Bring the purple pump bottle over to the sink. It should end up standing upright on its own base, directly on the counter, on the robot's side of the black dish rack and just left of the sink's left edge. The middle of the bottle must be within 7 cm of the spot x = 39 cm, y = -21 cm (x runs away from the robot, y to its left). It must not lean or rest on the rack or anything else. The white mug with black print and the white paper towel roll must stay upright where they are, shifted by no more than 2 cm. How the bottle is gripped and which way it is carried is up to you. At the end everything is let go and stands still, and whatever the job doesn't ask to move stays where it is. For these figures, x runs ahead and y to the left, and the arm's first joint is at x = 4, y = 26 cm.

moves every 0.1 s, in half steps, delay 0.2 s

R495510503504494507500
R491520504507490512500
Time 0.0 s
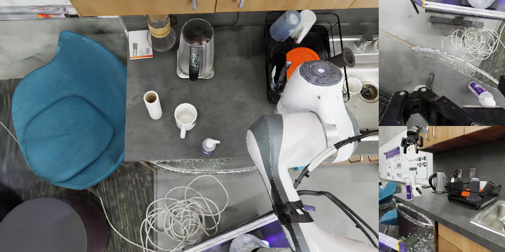C576 R563695278506597476410495456089e569633176

R479544509517478525500
R469562511523470539500
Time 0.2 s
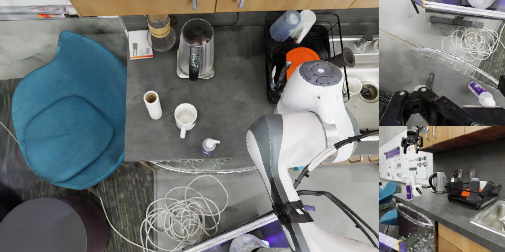C576 R563695279506597476411495455089e569633176

R461574507530464546500
R458580502533462549500
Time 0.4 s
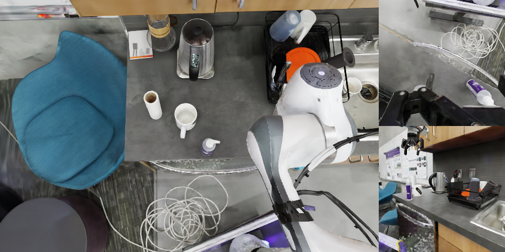C576 R561699281501598480415491449089e570634175

R454582501537462550500
R451584500539462551500
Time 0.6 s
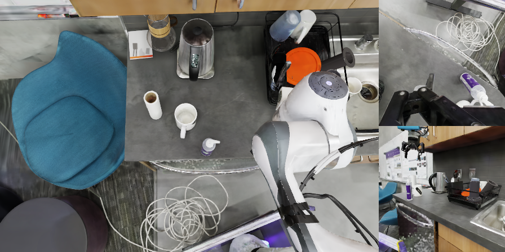C576 R559705282492599487421485440089e572635172

R447584499541462551500
R442586500541464551500
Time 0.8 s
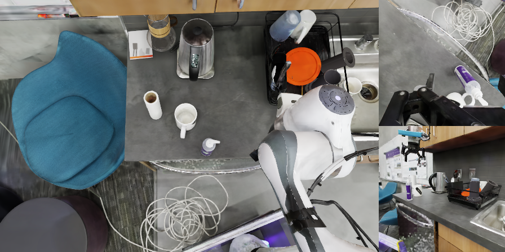C576 R557712283481598494429482432089e576637168

R440586500543464550500
R438586501546464548500
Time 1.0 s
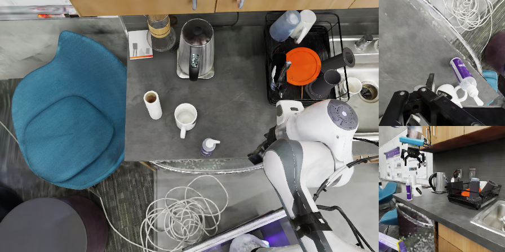C576 R554719284470596500438481424089e580639165

R436590501548466547500
R435590503548468547500
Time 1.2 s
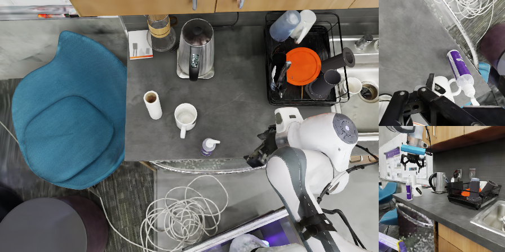C576 R551726285460591506447482417089e584641163

R438582501545472542500
R442572500542476537500
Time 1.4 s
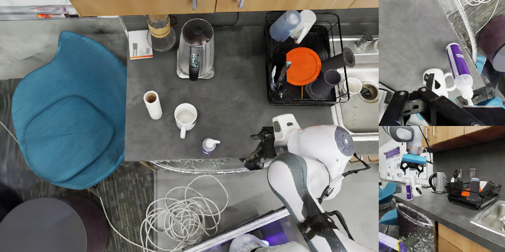C576 R547734285450586512456487411089e590643164

R452550503534484529500
R460532503527488523500
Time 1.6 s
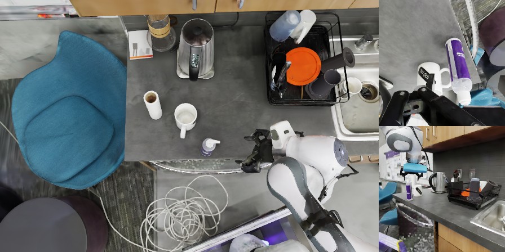C576 R544741285442579517463492408089e595645165

R472510503518494517500
R480498505514496512500
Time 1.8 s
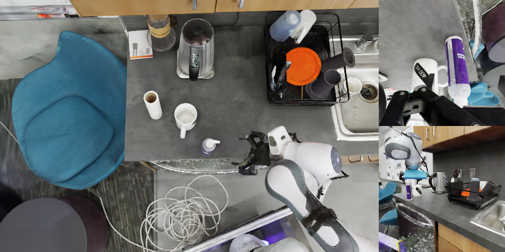C576 R541746285437575519466496406089e600647167

R488490507510500509500
R490488506508500508500
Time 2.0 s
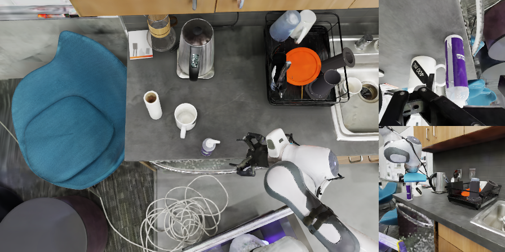C576 R540747285435574520468498405089e602648168

R490488506506500508500
R491490504507500506500
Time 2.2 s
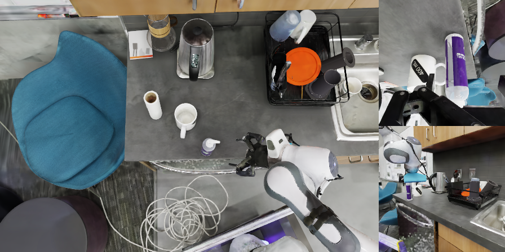C576 R540747285435573521468499405089e602648168

R493492504505500505500
R493494502
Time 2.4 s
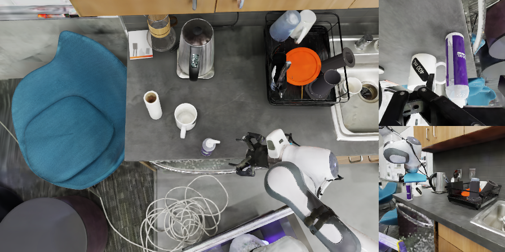C576 R539746285434572522468499405089e603648167

R496496501
hold
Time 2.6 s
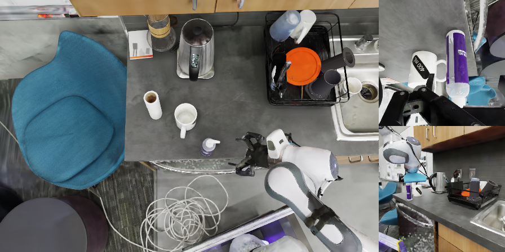C576 R539746286433571523468500405089e603649167

hold
hold
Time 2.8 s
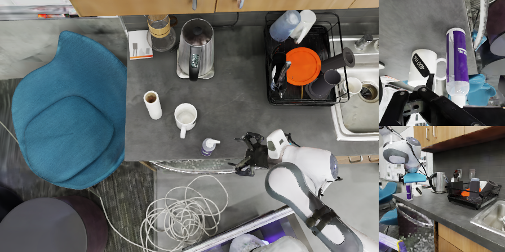C576 R538745286433570523468500405089e604649167

hold
hold
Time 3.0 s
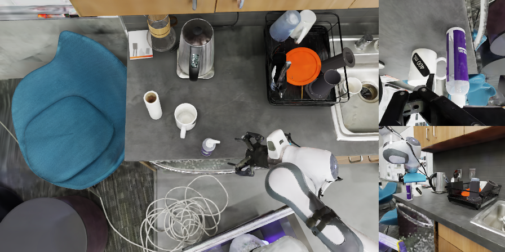C576 R538745286433570523468500405089e604649167

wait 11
R484512506
R468520513
R444534519
R429546522
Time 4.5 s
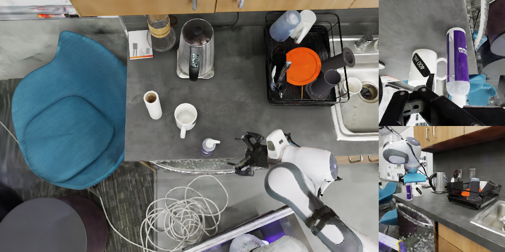C576 R537746286433570523467500405089e604649169

R424552523
R428552524
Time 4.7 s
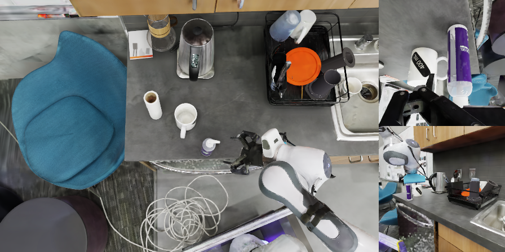C576 R532748288433570524467500406089e606648175

R441544523
R451536523
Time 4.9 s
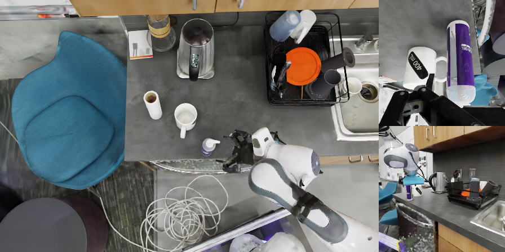C576 R526752289433570523467500405089e607647183

R466524522e493494570
R476516523e492496556
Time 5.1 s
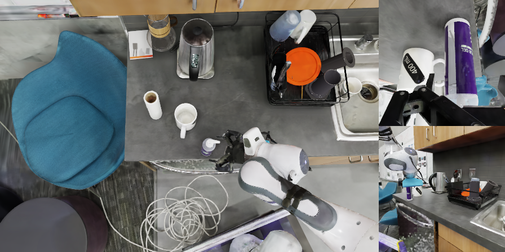C576 R521756290433571523468500405089e607647191

R487508519
R491504518
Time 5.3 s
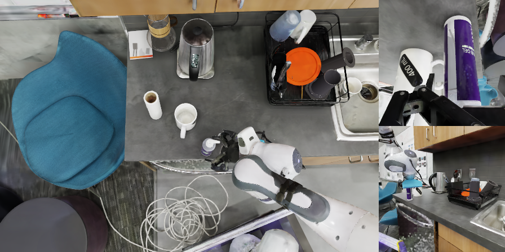C576 R518757291433571522468500405089e607647195

R497500514
R499498512
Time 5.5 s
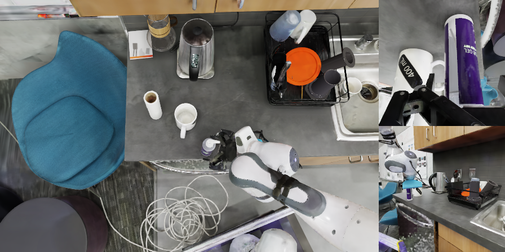C576 R517758292434571522468500405089e606646198

R500498510
R501498511
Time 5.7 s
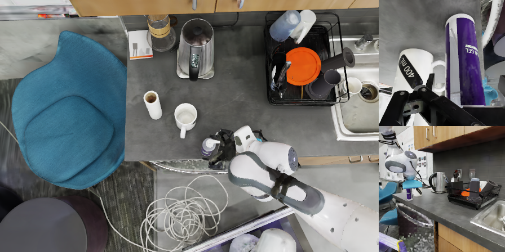C576 R517758292434571522468500405089e606646198

R500496510
R500496510
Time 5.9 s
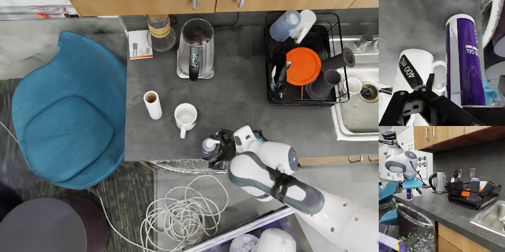C576 R517758292434571522468500405089e606646198

R500496508
R499498504
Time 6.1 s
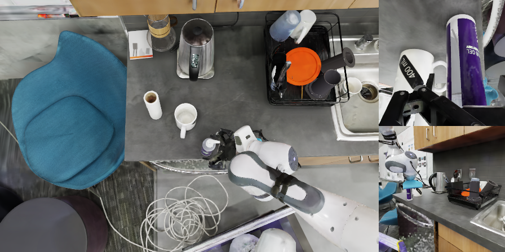C576 R517758292434571523468500405089e606646199

hold
hold
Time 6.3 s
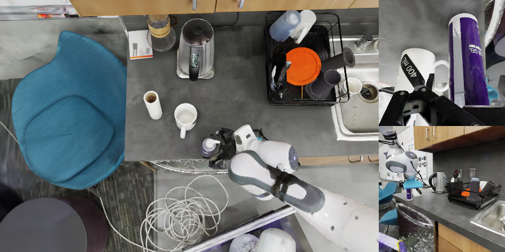C576 R518758293433571523468500405089e606646199

hold
hold
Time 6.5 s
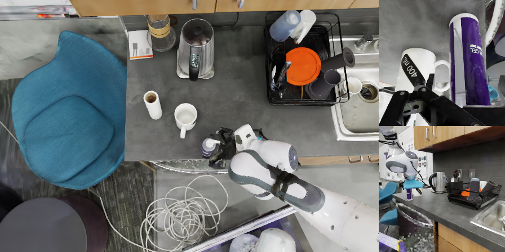C576 R518758293433571523468500405089e606647199

R498498500500500500460
R498498500500500500460
R498496500500500500460
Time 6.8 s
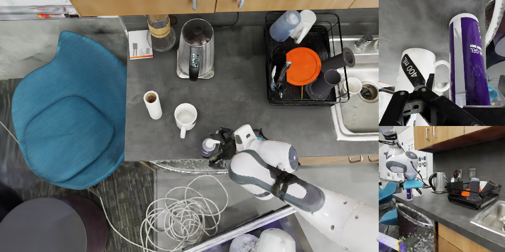C576 R518758293433571523468500405086e606647199

R498496500500500500460
R498496500500500500460
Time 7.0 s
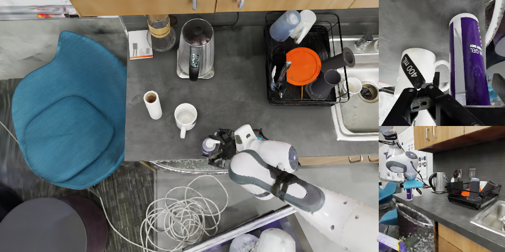C576 R518758293433571523468500405066e606647199

R498496500500500500460
R498496500500500500460
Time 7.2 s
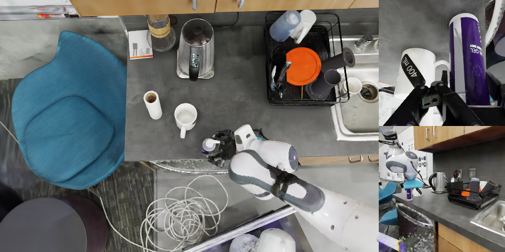C576 R518758293433571523468500405049e606647199

R498496500500500500460
R502486500500500500460
